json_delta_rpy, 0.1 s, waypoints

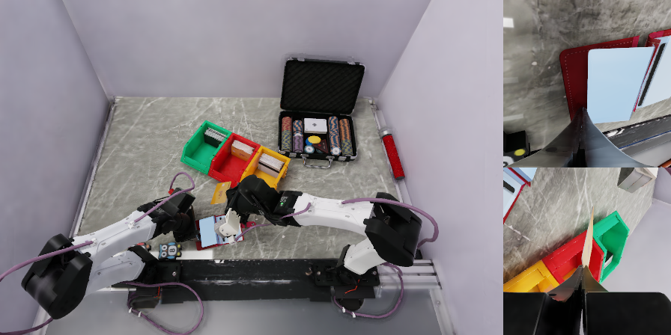R 214 57 135, 28 72 -63, 27 57 77, 1. L 121 163 18, 22 -30 -93, 19 -92 34, 0. Camera -178 11 960, 51 -3 -86, -1 -100 2

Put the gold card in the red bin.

{"right": {"position": {"x": 43.9, "y": -11.3, "z": -2.7}, "rotation": {"roll": -16.1, "pitch": 8.0, "yaw": -17.4}, "grip": 0.00}, "left": {"position": {"x": 0.0, "y": 0.4, "z": 0.1}, "rotation": {"roll": 0.5, "pitch": -0.1, "yaw": 0.4}}}
